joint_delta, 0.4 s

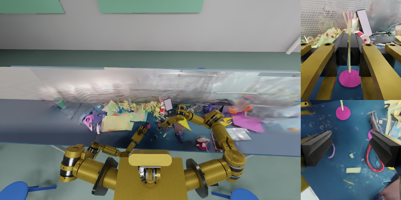R joints -24 69 35 -99 55 94 27, 437 -73 140, 30 35 -88, 77 -64 1, 62. L joints 55 73 16 -78 63 74 -123, 485 48 91, 87 -50 -3, -50 -87 0, 3. Camera -126 -10 1211, 64 2 -77, 1 -100 -2

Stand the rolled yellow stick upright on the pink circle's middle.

R498506499502497500505502 L503505499510501501496497
